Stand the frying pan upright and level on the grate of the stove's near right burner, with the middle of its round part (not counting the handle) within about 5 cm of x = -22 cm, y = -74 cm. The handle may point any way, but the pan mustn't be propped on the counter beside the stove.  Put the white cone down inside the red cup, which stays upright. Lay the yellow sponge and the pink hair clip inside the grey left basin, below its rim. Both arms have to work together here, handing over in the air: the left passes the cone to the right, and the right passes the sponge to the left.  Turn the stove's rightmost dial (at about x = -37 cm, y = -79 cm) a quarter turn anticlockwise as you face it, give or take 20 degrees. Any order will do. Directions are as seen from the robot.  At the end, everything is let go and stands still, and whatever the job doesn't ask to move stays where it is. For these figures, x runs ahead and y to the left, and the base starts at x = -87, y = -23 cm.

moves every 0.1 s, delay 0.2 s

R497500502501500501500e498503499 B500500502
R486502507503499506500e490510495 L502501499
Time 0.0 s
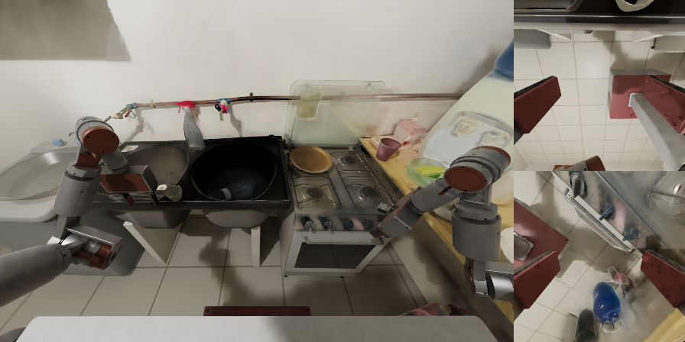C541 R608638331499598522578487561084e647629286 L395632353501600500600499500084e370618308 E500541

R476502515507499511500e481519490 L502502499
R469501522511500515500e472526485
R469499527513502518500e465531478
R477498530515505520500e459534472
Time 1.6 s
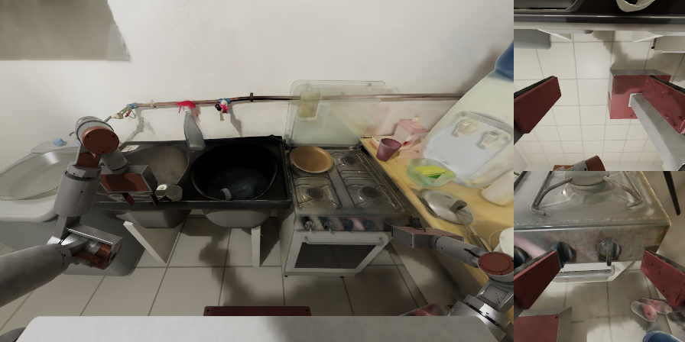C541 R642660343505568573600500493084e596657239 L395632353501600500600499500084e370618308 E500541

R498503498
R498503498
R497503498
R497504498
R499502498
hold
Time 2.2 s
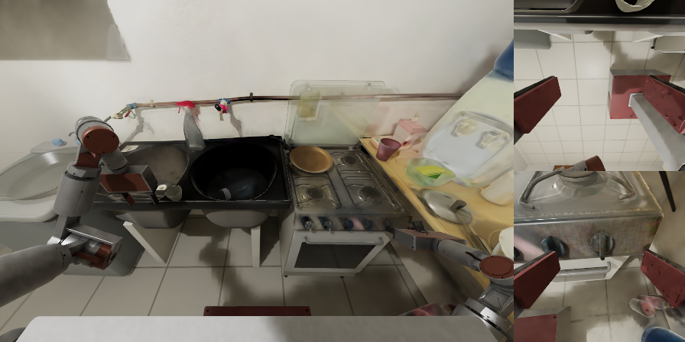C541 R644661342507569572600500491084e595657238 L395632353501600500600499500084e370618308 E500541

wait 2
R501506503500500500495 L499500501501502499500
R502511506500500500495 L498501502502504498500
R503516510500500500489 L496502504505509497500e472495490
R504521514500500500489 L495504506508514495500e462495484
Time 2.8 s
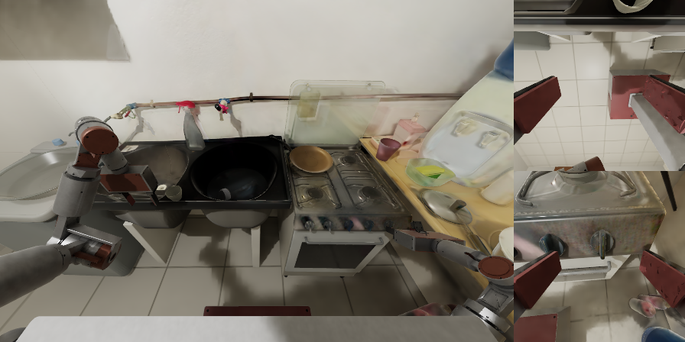C541 R644663343507569572600500491081e594657238 L395632353503600501600497498084e367618306 E500541

R503518514500500500489 L491505507510519494500
R501513512500500500489e505501501 L491506508512522493500
R500510511500500500489e506501501 L490506509513523492500
R500509509499500500489 L490507509513523491500
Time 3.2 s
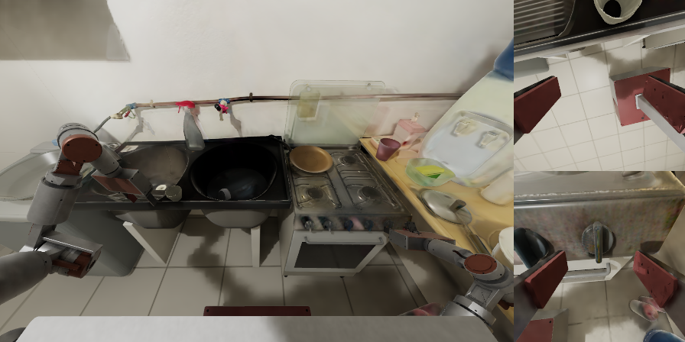C541 R645671348506569572600500491064e594657239 L393633356514598513595491470084e355618299 E500541

R501505504500500500489 L492507509514521491500
R500501501500500500489 L494507509515519491500
R500500500500500500489 L497508509516514489500
R500500501500500500489 L499509510518510488500
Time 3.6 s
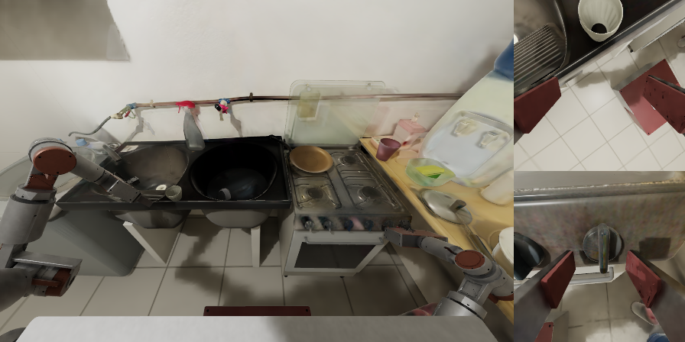C541 R645673351507569572600500491050e594657239 L390636360530592525580489441084e347623287 E500541

R500500500500500500489 L502510510520506486500
R500500500500500500489 L505511509520503485500
R500500500500500500489 L508511509520500484500
R500500500500500500489e505501497 L509511509521497482500e544540457
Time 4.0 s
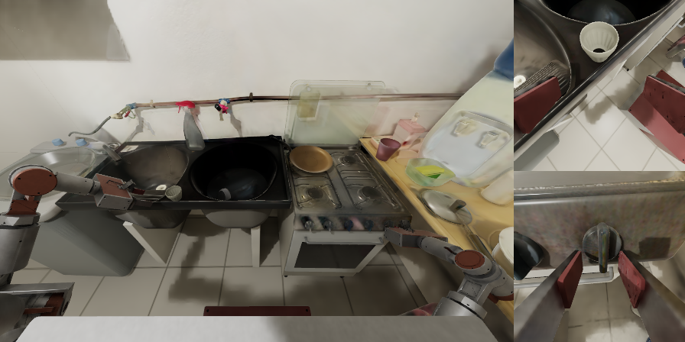C541 R645673350507569572600500491034e594657239 L390639365550575543569495428084e348634270 E500541

R500500500500500500489e506501496 L508510507518497484500e544533465
R500500500500500500489 L507508506514498487500
R500500500500500500489 L504504505510498492500
R500500500500500500491 L502503502505498495500
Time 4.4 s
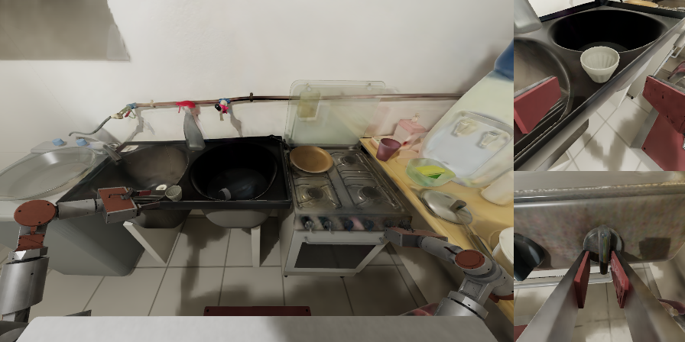C541 R645672351507569572600500491016e595657238 L394643369564544563570501428084e364648254 E500541

R500500500500500500493 L501501501503500498500
R499500500500500501495
R500500500500500501495
R499500500500500500495
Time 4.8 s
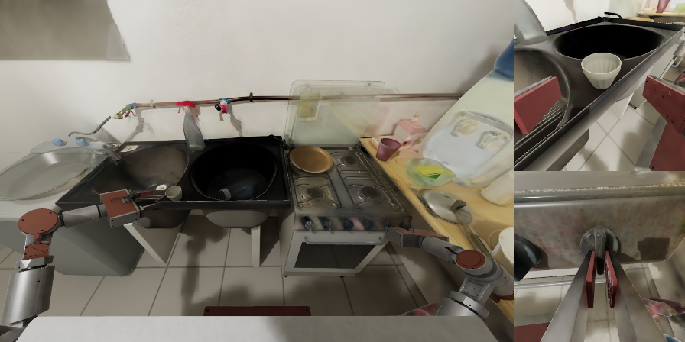C541 R646672351507569572600499491009e596657238 L395644370565538565571501429084e368651251 E500541

R500500500500500500505
hold
R500500500500499498500 L502501502
R500501500500498496500 L505501505
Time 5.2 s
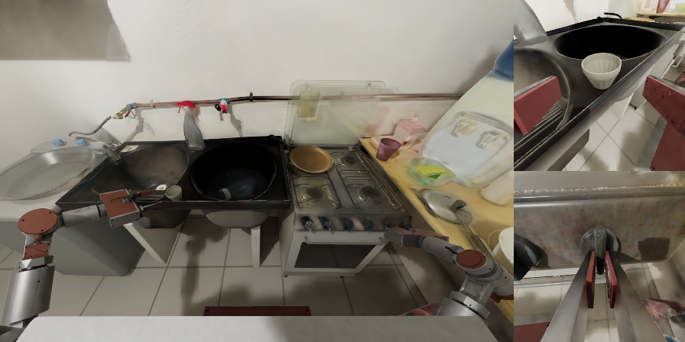C541 R646672351507569572600499491009e596657238 L395644370565538566571501429084e369651251 E500541

R500501500500495491500 L510503511
R500500500499492486500 L515505515
R500500500499490481500 L517506517
R500500500499487478500 L517507518
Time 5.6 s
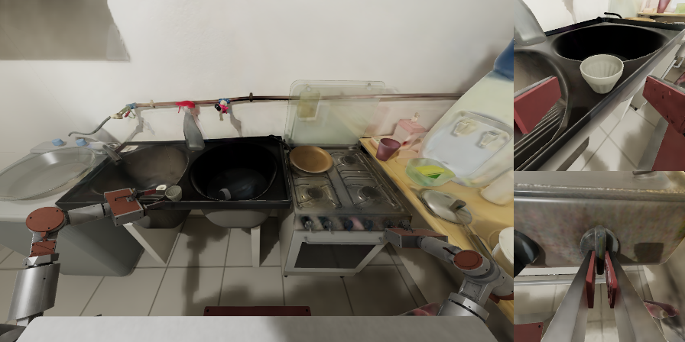C541 R646672351511568572599487497009e598657234 L398645374565538566570501429084e371651253 E500541

R500501500499486476500 L515507516
R499501500499486475500 L514507514e516502511
R500500499499486476500 L513506513e516502511
R500500500499486475500e522496474 L513506513
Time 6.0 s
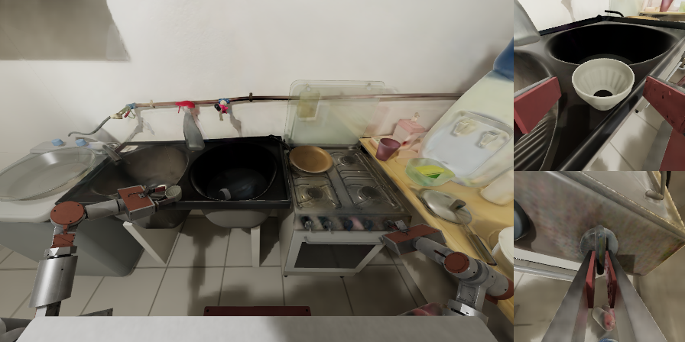C541 R647672351520564574587454516009e603657226 L405648381565537566571501429084e375651258 E500541

R499500500499486475500 L510505509
R499500500499486475500 L507503506
R499501500499486475500 L503502503
R498501500499485476500
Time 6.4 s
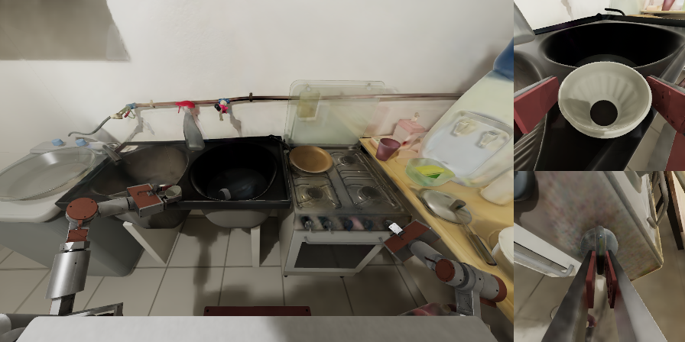C541 R647671351528556578560427531009e611655216 L409650384565538566571501429084e379652261 E500541

R498501500499486476500
R499501499499486476500
R498501499499488480500
R498501499499491484500
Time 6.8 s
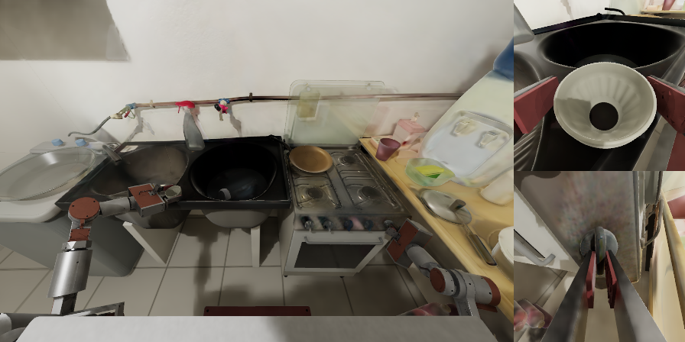C541 R647671352530546583523412541009e620652208 L409651385565537566571501429084e380652262 E500541

R498501500499494489500
R498502500499496493500
R498502499499497497500
R498501499
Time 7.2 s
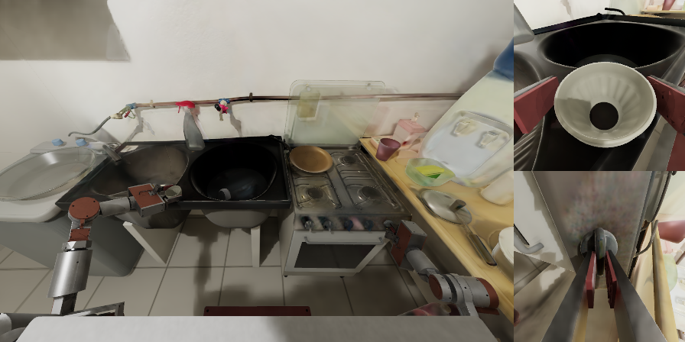C541 R647670352530542586506410542009e625650205 L409651385565537566571501429084e380652262 E500541

R498501500
R498502500e496501500
R498502500499500499521 L499500500500500500495
R497501500500500500521 L500500500500500500495
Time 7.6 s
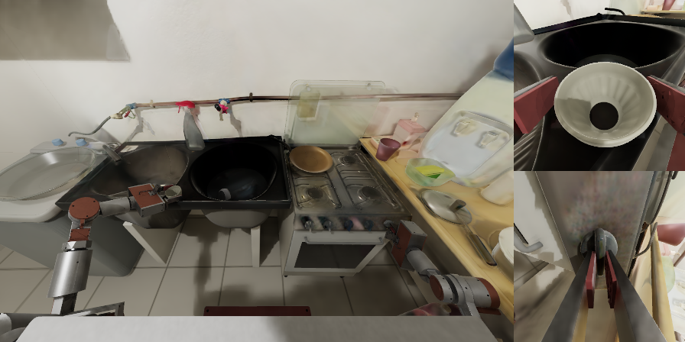C541 R647670352529542586504410543009e626650205 L409651385565537566571501429084e380652262 E500541

R498500500500499500509 L500500500500500500489
L499500500500500500489
L499500500500500500489
L500500500500500500489
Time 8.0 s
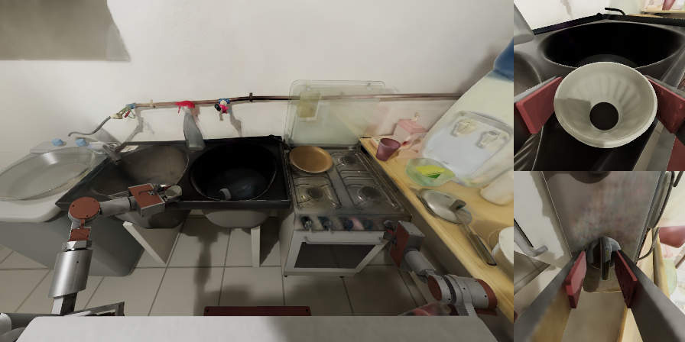C541 R645672351528543586505410544029e625650205 L409651385565538566571501429073e380652262 E500541

L500500500500500500489
L500500500500499500495
L500500500500500500495
L500501499500500500495
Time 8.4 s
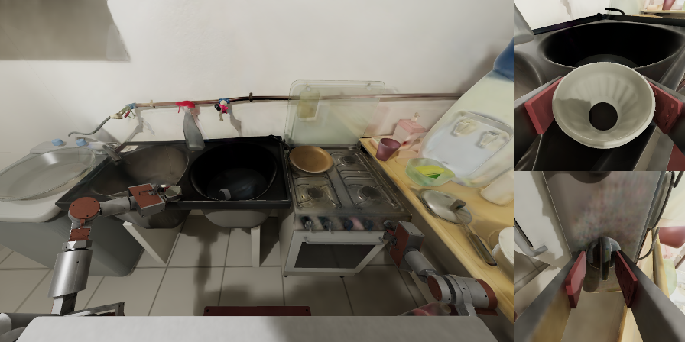C541 R645672351528543586504410544029e625650205 L409651385565538566571501429067e380652262 E500541

L499500500500500500505
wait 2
R499498495 L500497500
R497495490 L500493500
R494490483 L501484501
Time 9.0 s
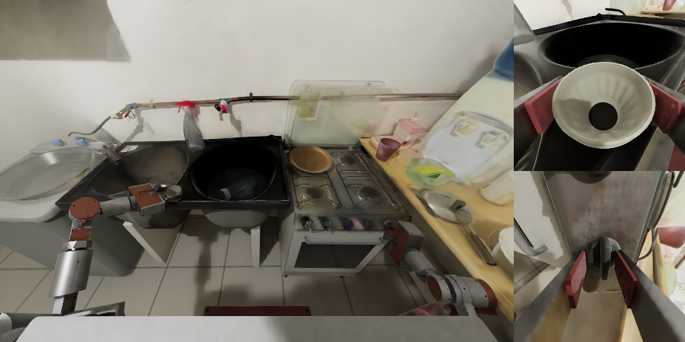C541 R645671351528543586504410544029e625650204 L409650385565537566571501429067e380652262 E500541

R491485478 L502477502
R491472492505501501500 L506470502
R492461508509502503500 L509465502499501501500
R488455518509503505500 L522472502498504503500
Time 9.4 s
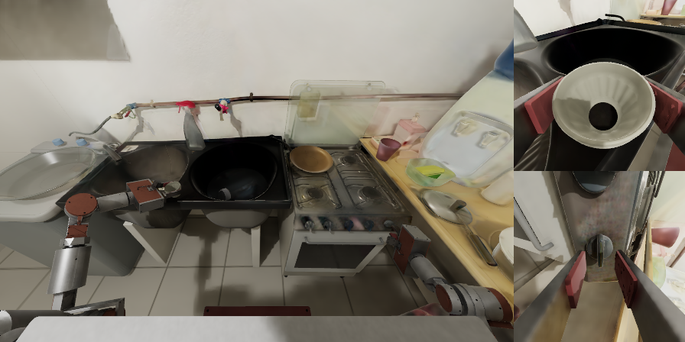C541 R642666344528542586504410543029e623648199 L411643386566537566571500429067e380651265 E500541

R483452523507503506500 L534480501498506504500
R471461528498504508500 L544489499497507505500e516494524
R460472530491505510500 L549494499497508505500e521487519
R451477533487505511500e439504599 L551495497497508505500
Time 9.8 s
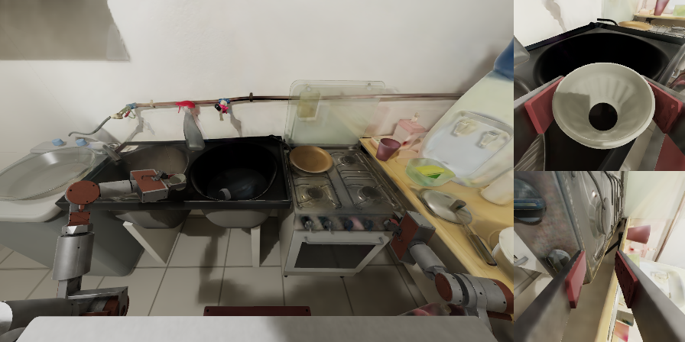C541 R635647353530539587515408536029e612653215 L424633386568544559565501424067e382647275 E500541

R447480534483505512500 L550494495497507505500
R445481533482506513500 L550496493498507504500
R444480532482506513500 L550496492498506504500
R443481527482506514500 L549497489498505504500
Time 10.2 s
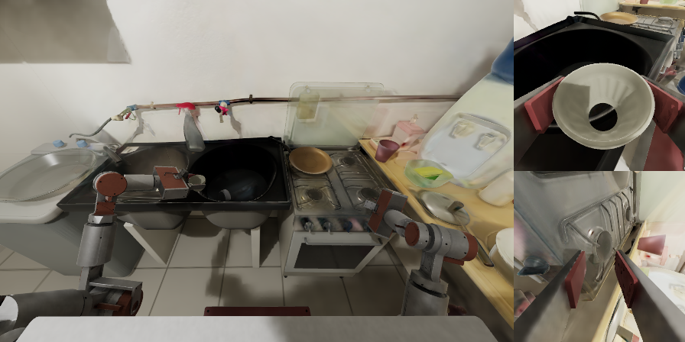C541 R614641368528564572533423555029e590652257 L444632384570551550557502418067e390644282 E500541

R443481523482506514500e471455577 L549498487498505503500
R443483517482507515500e479453565 L548499485498504502500
R445483512482508515500 L548499484499503502500
R442485506481508516500 L549500483499503502500
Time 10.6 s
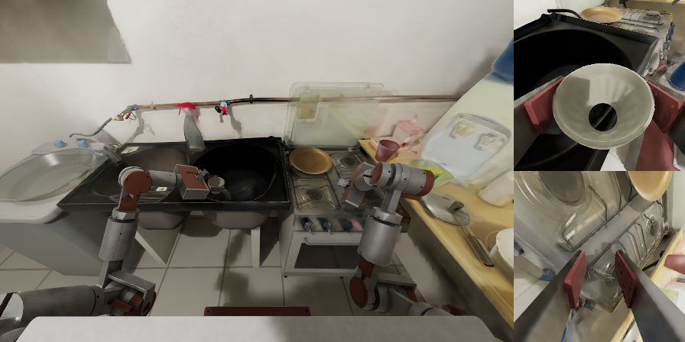C541 R592636376519584551551447568029e574638288 L463631380571555544552502415067e399643286 E500541

R441485502481508516500e481453537 L549500482499504502500e510497505
R441487497481509517500e487458530 L548500483499504502500e503495509
R442487494481510517500 L547501484499503503500
R440487492481510518500 L544500484499503502500
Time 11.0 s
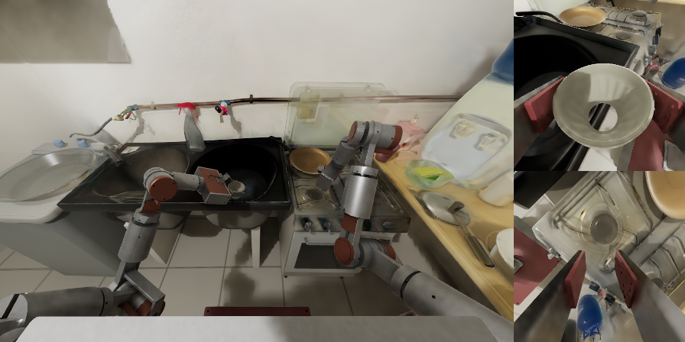C541 R566631377500598520572486569029e563616306 L486632372571558539547501412067e409643288 E500541

R439487490481510519500 L542499485499503502500e506492512
R440488490481510518500e493472511 L533500489499502502500e494490516
R441488490481510517500e499478510 L525501492500502502500
R453490492485508515500 L516501495
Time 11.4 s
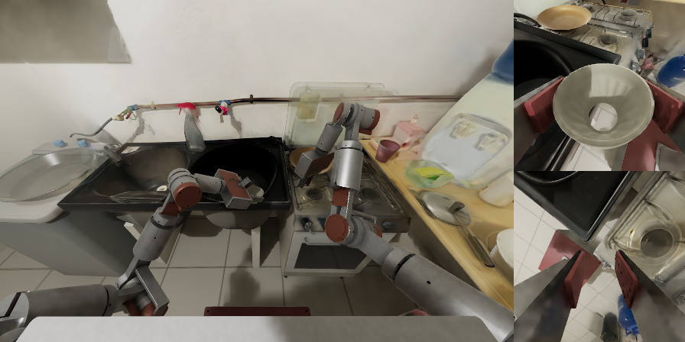C541 R539626373473596494580526554029e556602313 L504631366571561535544501410067e413640291 E500541

R461491494488507513500 L511500496e490493511
R473494496491505508500 L505500498e482492514
R483496497495502505500e508501504
R492498499498501502500e510505503 L498500501
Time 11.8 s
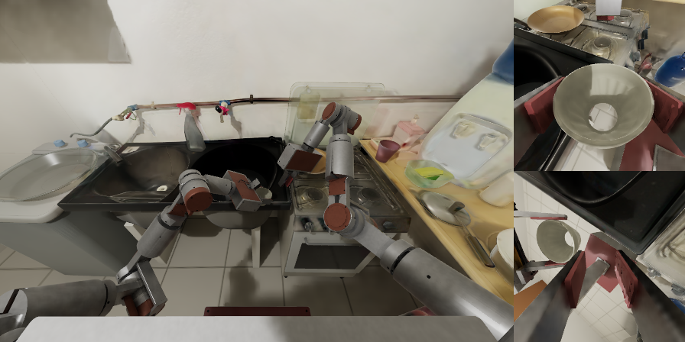C541 R523623371456587480579549538029e555596315 L509631364571561535544501410067e411638294 E500541

Le496497503
hold
hold
hold
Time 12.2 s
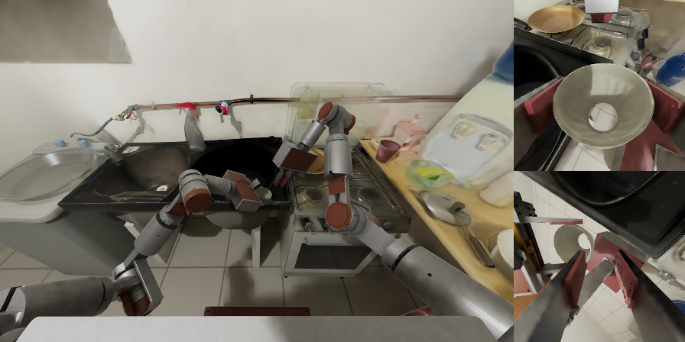C541 R520622370454586479578551537029e556596316 L509631365571561535544501410067e409637296 E500541

hold
B505500499
B510500498
B515500498
B519500498
B520500498
B520500497
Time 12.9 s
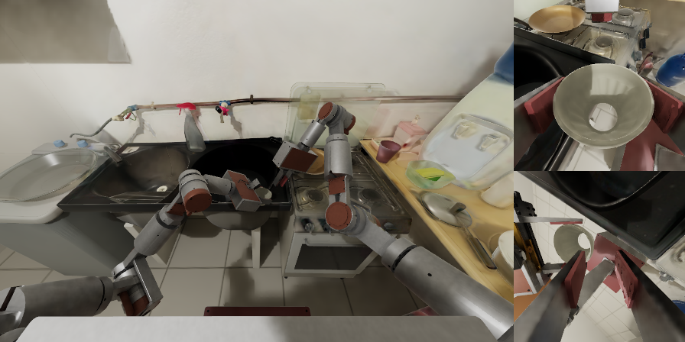C541 R520623372454586478578551537029e556597318 L508632367571561536544501410067e408638298 E500541

B520500497
B520500497
B520500496
B521500497
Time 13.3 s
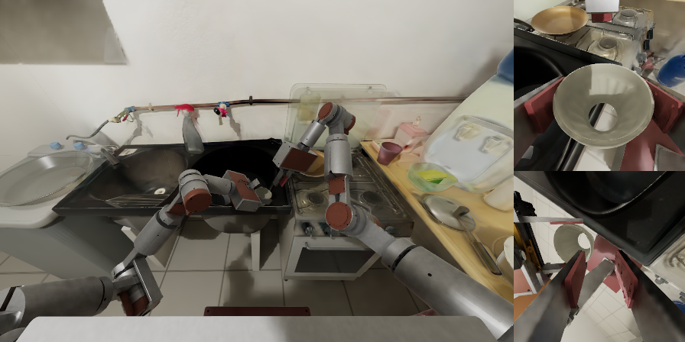C541 R520624371453586479578551536029e556597316 L509633366571561535543501410067e408639298 E500541

B521500497
B521500497
B521500497
B520499497
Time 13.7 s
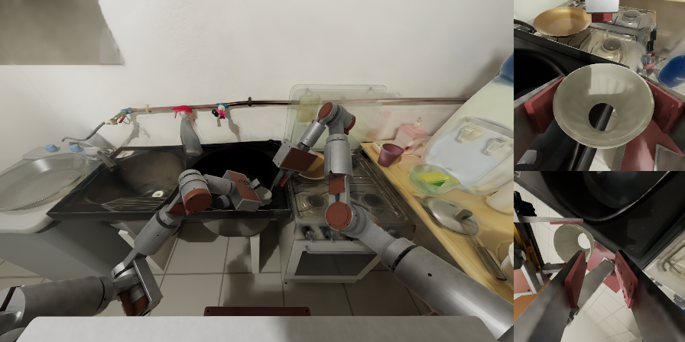C541 R518624368453586479578551535029e553597313 L507633363571561534542501409067e405639296 E500541

B520499497
B520499497
B520499497
B520499497
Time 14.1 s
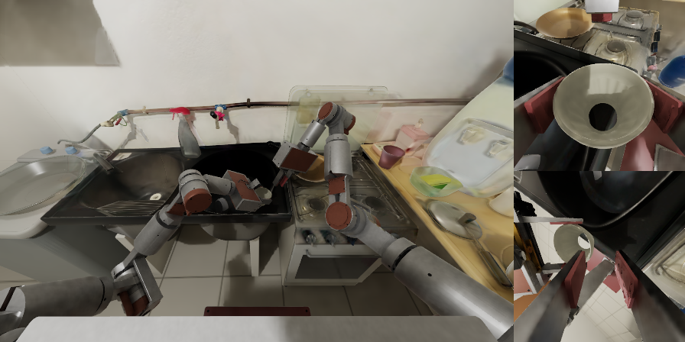C541 R520620370453586480579551535029e554594314 L508630364572561534542501409067e406636298 E500541

B520499497
B520499497
B521499496
B521499497
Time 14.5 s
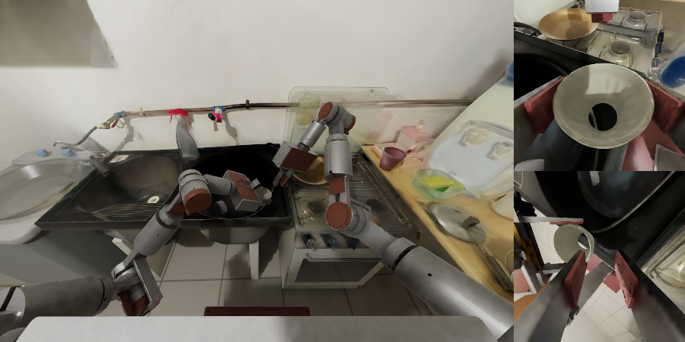C541 R519624370454586479578551536029e555597315 L508633365571561535543501410067e407639297 E500541

B521499497
B521499497
B520499497
B520499497
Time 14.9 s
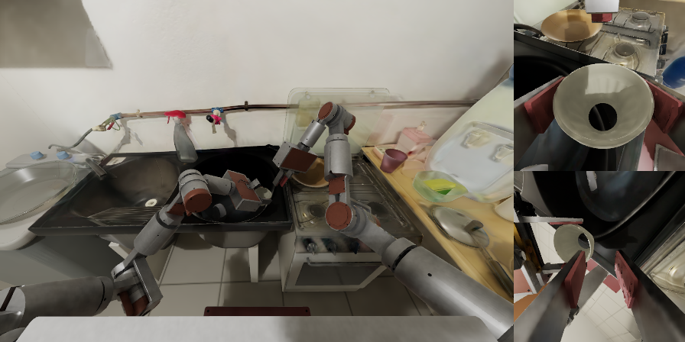C542 R522626372454586479578551536029e557600317 L510635366571561535543501410067e410641298 E500541

B520499497
B520498497
B521498497
B521498497
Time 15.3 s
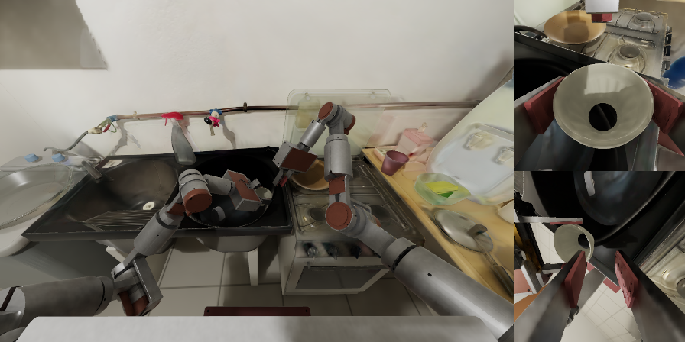C542 R520622367453586479578551536029e555596313 L508631362571561535543501410067e407638294 E500541

B521499497
B521499497
B520499496
B520499497
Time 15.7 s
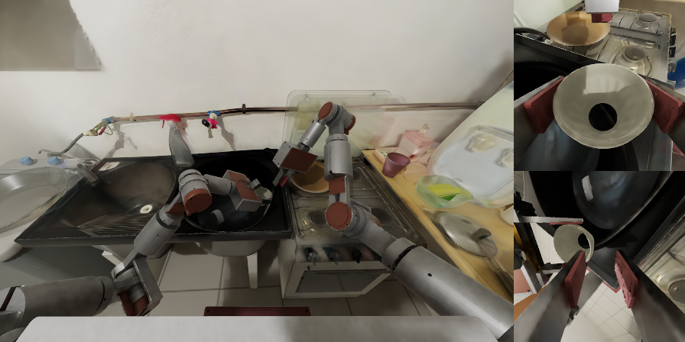C541 R519625368454586479578551537029e555599313 L508634363571561535543501410067e407640294 E500541

B520499497
B520499497
B520499497
B516499497
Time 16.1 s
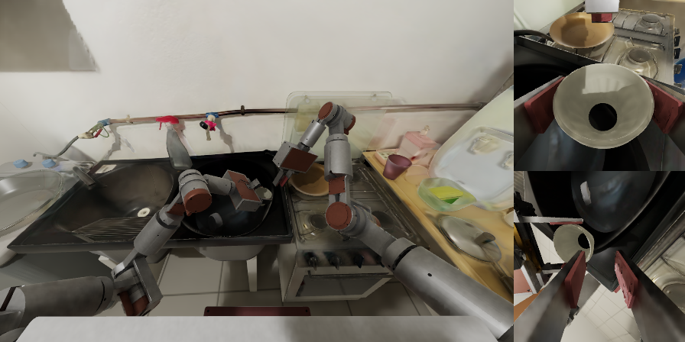C541 R521621374454586479578551537029e557595320 L510631369571561535544501410067e409637300 E500541

B511499498
B506499499
hold
hold
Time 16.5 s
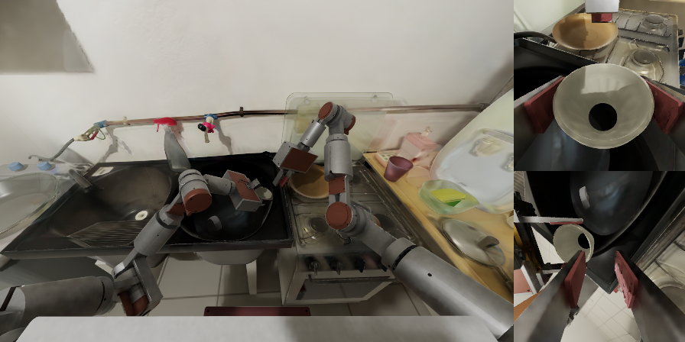C541 R522621369454586479578551536029e558595314 L510630363571561535543501410067e410637295 E500541

hold
R497503497
R493507495
R485513491500499501500
R480518488e499519490
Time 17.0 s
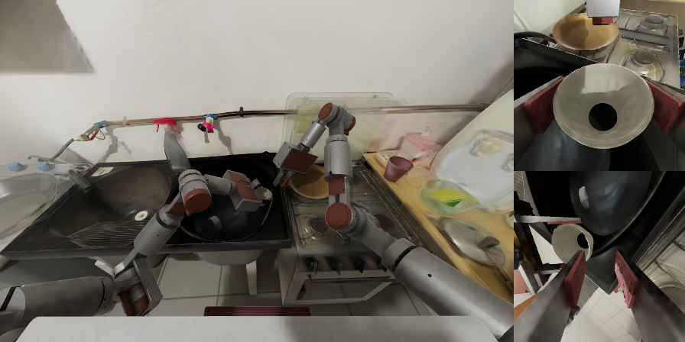C541 R522622368454586479578551536029e557596313 L510630363571561535543501410067e410637295 E500541

R483518490e504520492
R490517494
R493513496
R494511497
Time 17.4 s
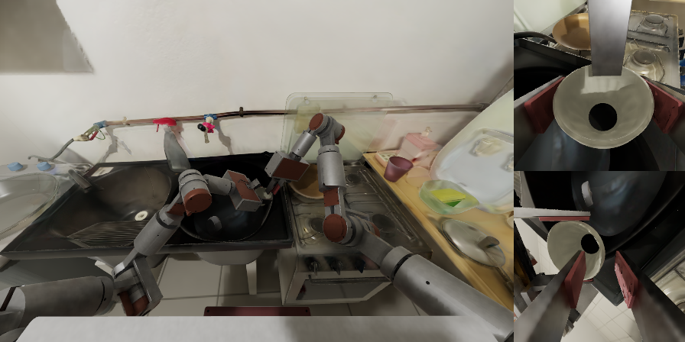C541 R514630364453586478577552537029e556603309 L510630363571561535543501410067e410637295 E500541

R497506499e507507500
R499501499e508505502
hold
hold
